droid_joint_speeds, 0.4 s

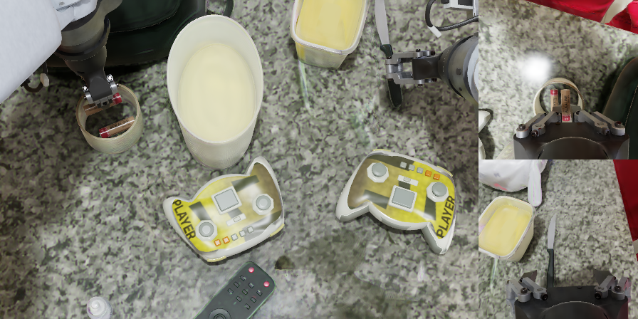R joints 17 27 -66 99 122 -30 42, 575 -311 80, 50 -2 -87, -4 -100 0, 89. L joints -45 -86 125 -59 96 -30 -47, 596 106 57, 0 0 -100, 96 27 0, 13. Camera 146 1 993, 34 -6 -94, -16 -99 0

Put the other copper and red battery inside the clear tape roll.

[0.00, 0.00, 0.00, 0.00, 0.00, 0.00, 0.00, 0.00, 0.19, 0.05, -0.15, 0.09, 0.16, -0.05, 0.06, 1.00]
